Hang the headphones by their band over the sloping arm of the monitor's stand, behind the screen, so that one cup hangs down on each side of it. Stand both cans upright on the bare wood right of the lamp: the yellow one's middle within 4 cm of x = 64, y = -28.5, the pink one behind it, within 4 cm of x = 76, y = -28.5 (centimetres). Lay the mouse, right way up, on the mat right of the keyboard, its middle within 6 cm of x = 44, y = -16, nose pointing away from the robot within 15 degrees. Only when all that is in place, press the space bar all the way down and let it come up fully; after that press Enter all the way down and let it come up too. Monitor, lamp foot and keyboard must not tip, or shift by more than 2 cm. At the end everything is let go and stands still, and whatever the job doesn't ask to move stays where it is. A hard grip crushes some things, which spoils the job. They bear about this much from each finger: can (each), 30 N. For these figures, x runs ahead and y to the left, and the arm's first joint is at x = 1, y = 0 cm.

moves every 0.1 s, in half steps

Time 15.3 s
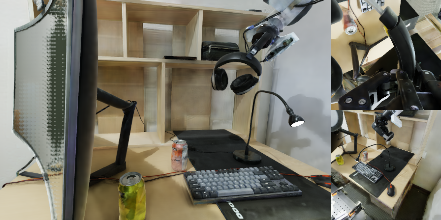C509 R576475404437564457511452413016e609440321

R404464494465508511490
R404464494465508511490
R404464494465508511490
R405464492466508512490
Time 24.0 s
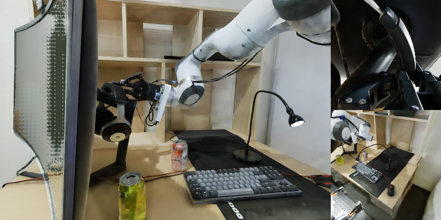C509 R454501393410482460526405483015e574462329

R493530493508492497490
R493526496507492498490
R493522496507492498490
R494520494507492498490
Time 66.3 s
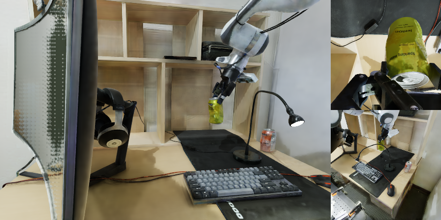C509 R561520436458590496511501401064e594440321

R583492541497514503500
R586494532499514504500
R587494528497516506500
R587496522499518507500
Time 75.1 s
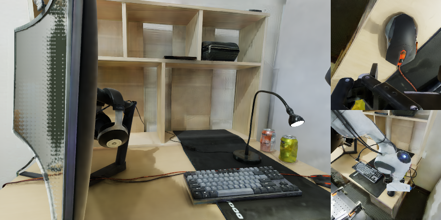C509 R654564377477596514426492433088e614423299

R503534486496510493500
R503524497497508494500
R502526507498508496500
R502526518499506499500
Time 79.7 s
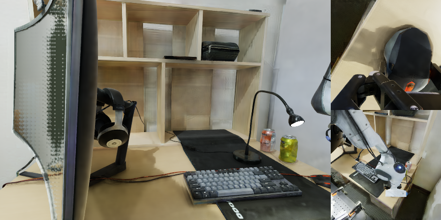C509 R651586377479597512428493431067e616433313

R501504499
R501504499
R501504499
R501504499
R501490499
R501476499
R501466499
R500456497
R498452496
R494448494
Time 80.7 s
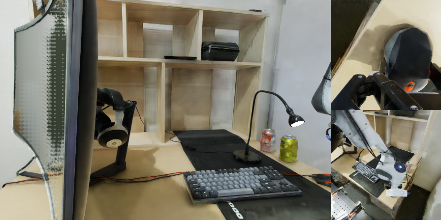C509 R653584378481597512428494431067e616433312

R491452495
R489456492
R486460489
R487464488
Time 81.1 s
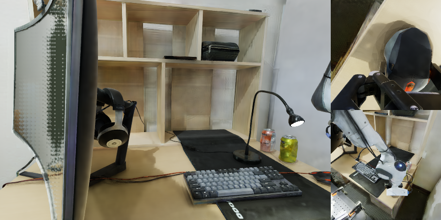C509 R653583379481597512428495431067e615432312

R486466486
R486466486
R487468488
R488472489
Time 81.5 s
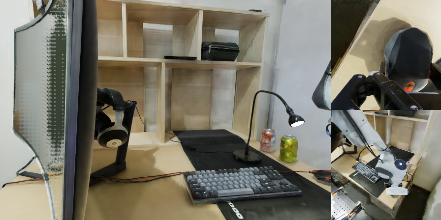C509 R652580378481597511428493431067e615431310

R493482493
R496492496
hold
R501506501
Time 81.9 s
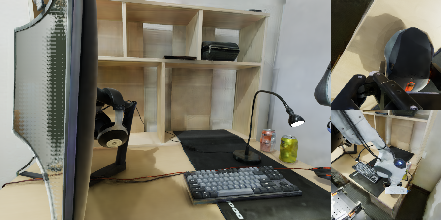C509 R651578376480597511428493431067e614429307

R503508503
R504506504
R504506504
R504506504
R504506504
R504506504
R504506504
R503504506
R504504507
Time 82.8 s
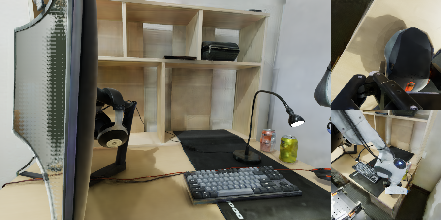C509 R651578376480597511428493431067e614429308

R503502506
R502500504
hold
hold
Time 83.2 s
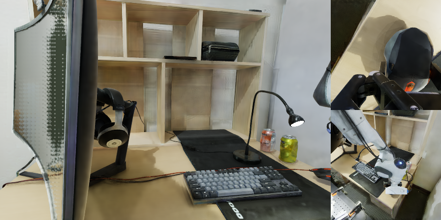C509 R652579377480597511428493431067e614430308

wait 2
R487500496501510501490
R473500493501518501490
R452498487501532501490
R435498482503544500490
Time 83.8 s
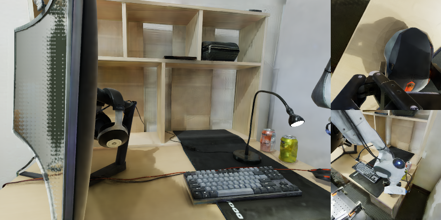C509 R649580377481597512422493437067e613429308

R423492476503550500490
R417486471503552500490
R422480469504552501490
R424478469504552501490
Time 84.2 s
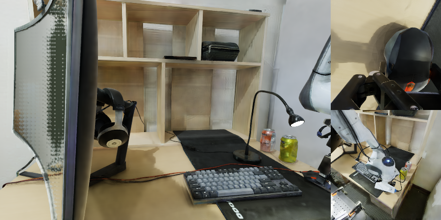C509 R639581375485598516410493457067e608427307

R433478469503548503490
R440480470503544503490
R453490474503536503490
R464500477503528500490
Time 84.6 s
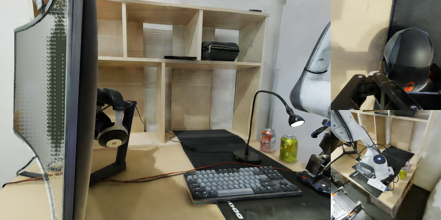C509 R630580373488597519403493475067e605426304

R477500481503520500490
R487506485503514500490
R493508487503510500490
R498514490503506500490
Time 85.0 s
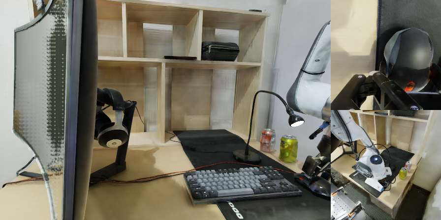C509 R628581372489597520402493482067e604426305

R501516490
R503520491
R506520494
R507518498
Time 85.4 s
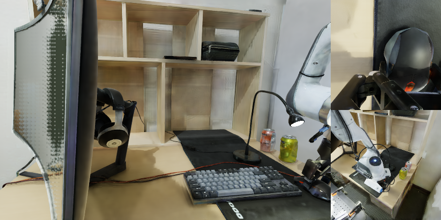C509 R627584370489597520402493482067e604427306

R507512501
R507506501
R506504503
R506504500
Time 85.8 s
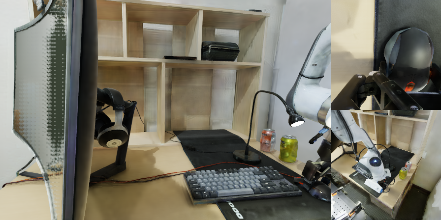C509 R627585370489597520402493482067e604427307

R506504500501500499519
R506502500500500500519
R506502500500500500519
R503502500500500500512
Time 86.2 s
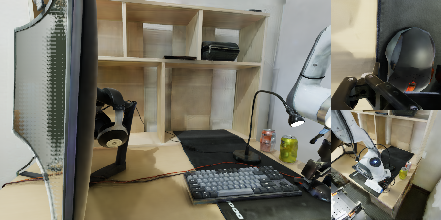C509 R628585371489597521402493482084e604428307

hold
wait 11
R496472499
R493446499
R491416497
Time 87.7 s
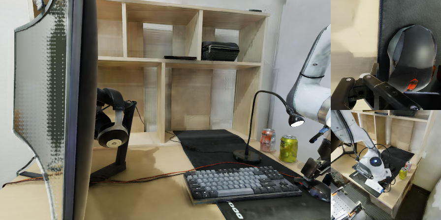C509 R629583372490597521402494482086e604427306

R487394490
R478384482497500503460
R473382474496498504460
R467384468496496504460
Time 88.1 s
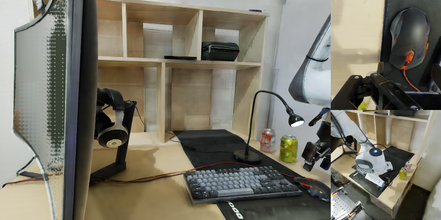C509 R630570374493597521402497481072e603421296

R465388464493492504460
R464390463492492503460
R464392463490492502460
R467392463492492500460
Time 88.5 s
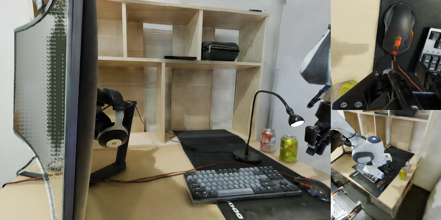C509 R625553374493598519403497476029e606414278

R471394464492490500466
R478396462491490497475
R484398465490492496485
R487396468490492493495
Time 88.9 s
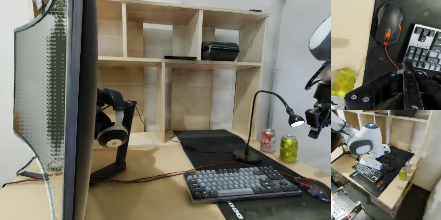C509 R621538373492598516405497469000e608412264

R489396471490492493500
R491398472489492492500
R492398473489492492500
R492400476488490489500
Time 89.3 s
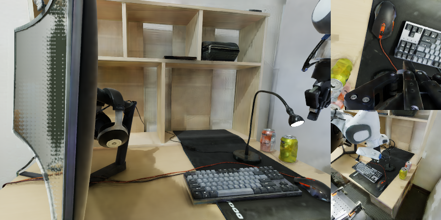C509 R617523372492599514407497463000e608412254

R492402476487488488500
R488406478487486485500
R485408481486484483500
R477414484484480482500
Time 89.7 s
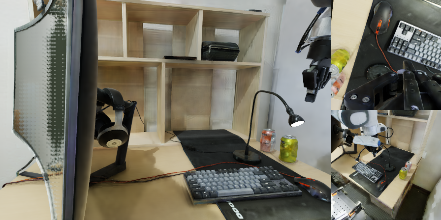C509 R613511371494599510410499456000e608413249

R471416486484478482500
R460426490483472481500
R453432494481466479500
R446448498478460476500
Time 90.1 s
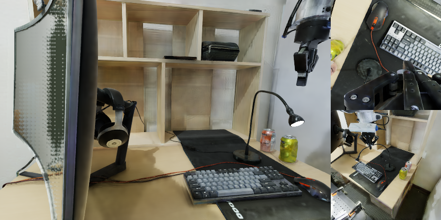C509 R603497371499600504418502442000e606412250

R442460505477456475500
R438472513477454475500
R437480517475452474500
R438486518475452474500
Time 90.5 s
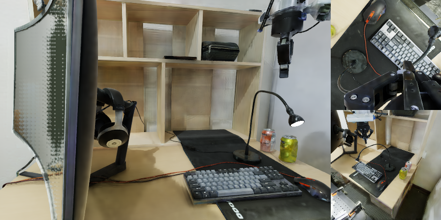C509 R589493372507600497435502424000e604412256

R441488518474452472500
R445496517473452474500
R452504515473454474500
R461520512471454472500
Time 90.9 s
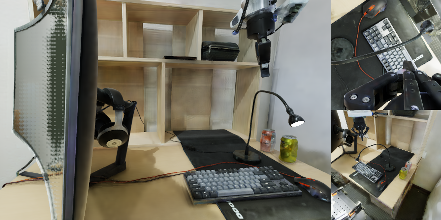C509 R576493373517598489457498410000e599412266

R469532509468456472500
R477548503468456472500
R486558500465458472500
R496570496465460472500
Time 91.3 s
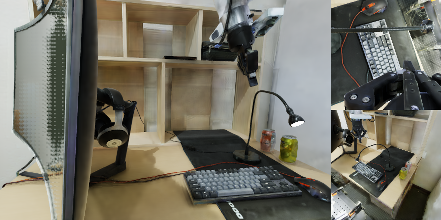C509 R569501372529594481478487403000e594414277

R503578494465462472500
R507582493465464472500
R508582491465464472500
R510582490465464472500
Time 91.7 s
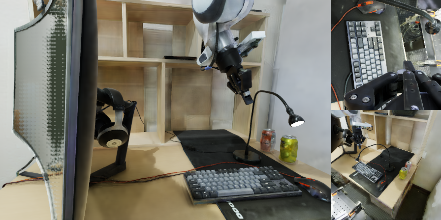C509 R566515370541587472495472404000e588418287

R508580491467464474500
R508580491468466475500
R508578494473468477500
R510578496477468478500
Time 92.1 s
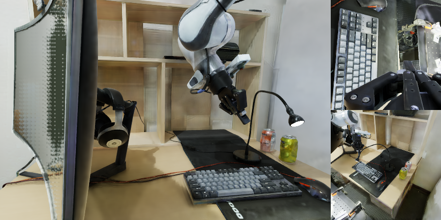C509 R563529367552579468509457410000e583423296

R510578496483470478500e454538542
R510578498488470480500e457534533
R508582500493470485500
R511586503497472486500
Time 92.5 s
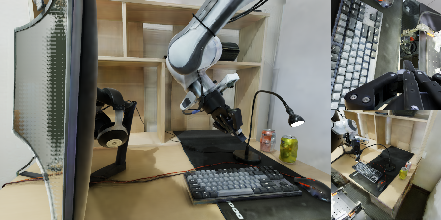C509 R560542364560574469519449416000e577429302

R517588500501472487500
R520584500503476489500
R520572500504478490500
R520558500505482491500
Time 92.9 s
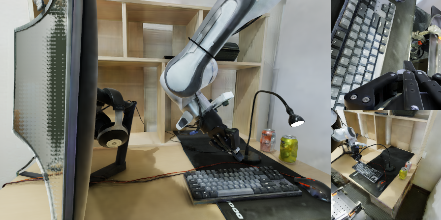C509 R559556363564572475527448419000e573432305

R520546502507484493500
R520534505508486491500
R520526505508488491500
R520520505508490491500
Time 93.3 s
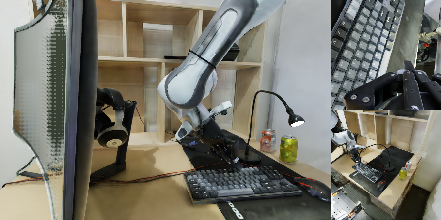C509 R559562362566572479532448421000e572434306

R520518505508492491500
R521510507508494491500
R521510507508496491500
R520512505508496491500
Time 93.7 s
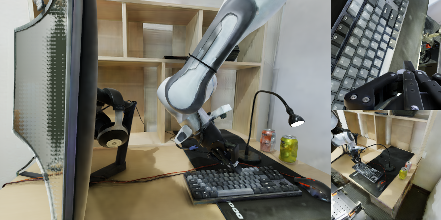C509 R559564362566572481534448422000e571435307

R520514505508494491500
R520512505508494491500
R520506505508496491500
R521500507510498493500
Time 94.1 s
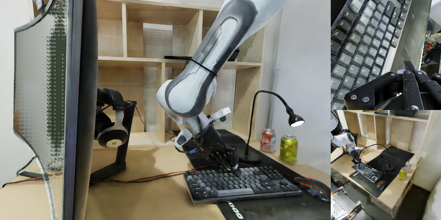C509 R558566361566572481535448422000e570436307

R520498508511498491500
R523496508511498491500
R523496508508498491500
R518496504507500493500
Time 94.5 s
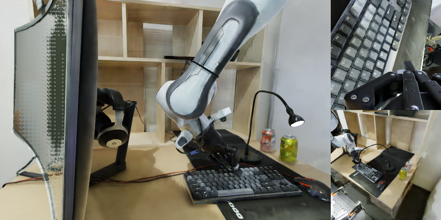C509 R560567362568571484535449421000e570436307

R511496503504500496500
R507494501
R504494501
R503494500
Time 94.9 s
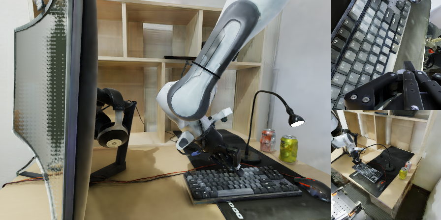C509 R561567362569571485534450420000e570436307

R503494500
R503494500
R501496499
hold
hold
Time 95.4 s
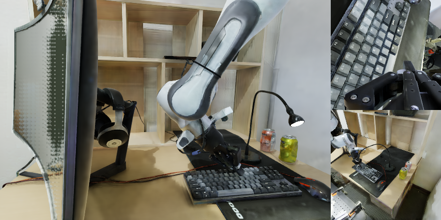C509 R561566362569571485534450420000e570435307

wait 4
R500518500
R503534500
R503544500500498500500
R504552501
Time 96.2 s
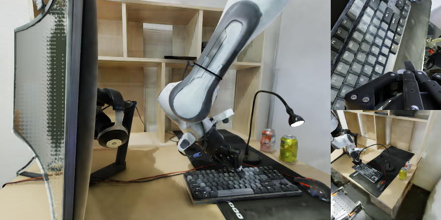C509 R562568362569571485534450421000e570436307

R502550504
R499546504
R497542506
R496538507
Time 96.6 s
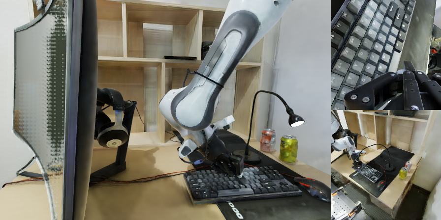C509 R563573361569571485535449421000e569438309

R495530509
R496530510
R495530511
R495530511
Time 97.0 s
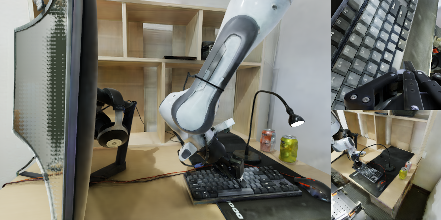C509 R563575361569571485535449421000e569439310

R493532510
R493532510
R492528511
R493524513
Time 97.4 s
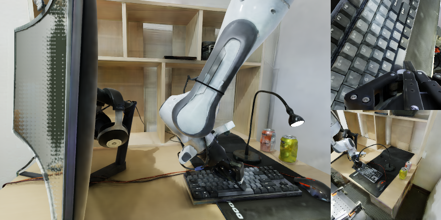C509 R563577360569571485535449421000e568440311

R493520513
R492518514
R492516514
R492516514
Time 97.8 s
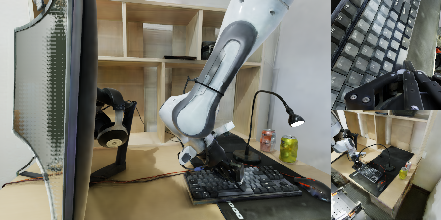C509 R563578361569571485535449421000e568440311

R492516511
R496512507
R497508503
R499506501
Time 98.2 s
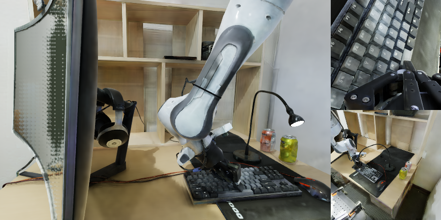C509 R562579362570571486534450420000e567442312

R500504497
R500504497
R501504496
R501504496
R501504496
R501504496
R501504496
R501504496
R501504496
R501478496
R501452496
R523440505
R543430513
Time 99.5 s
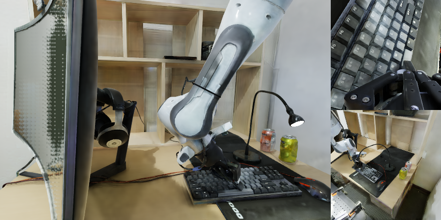C509 R562578363570570486534450420000e567441312

R567432523
R587442528
R600450529
R601458528496496502500
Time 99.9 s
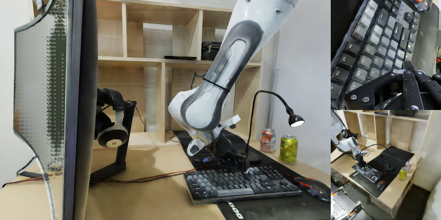C509 R573573369571569485532450419000e572439312

R592464525496496504500
R581466522497494506500
R565472516497494506500
R553476512497494506500
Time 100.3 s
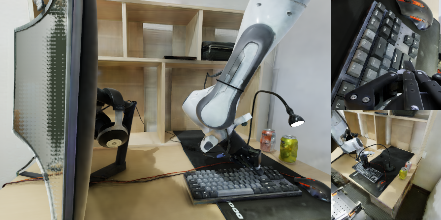C509 R584573374570569485532450419000e576438313

R543484508497494506500
R535490506499496504500
R528496502499496504500
R521502501497496503500
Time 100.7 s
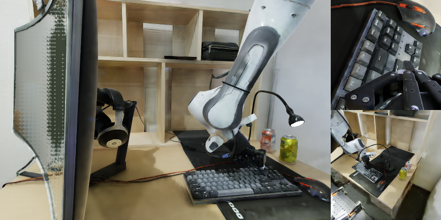C509 R589573375570570486532451419000e577437313

R514506500497496503500
R511510500497496503500
R508504500
R507504501
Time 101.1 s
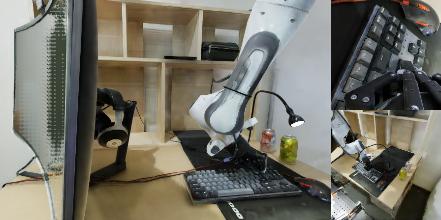C509 R590577375570570485533450420000e577439315

R507502501
R507500504
R507504504
R506506506
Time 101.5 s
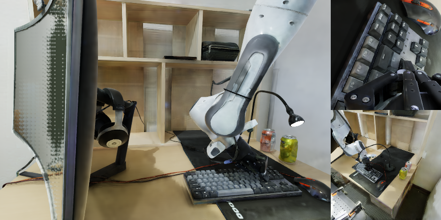C509 R590578375570570486534450420000e577440315

R506504506
R506504506
R504504504
R504504504
R506504506
R504504504
R504504504
R504504504
R504504504
R503504503
R501504501
R500504500
R500504500
R500504500
R500504500
R500504500
R500504500
R500504500
R500504500
R500482500
R500460500
R489438497
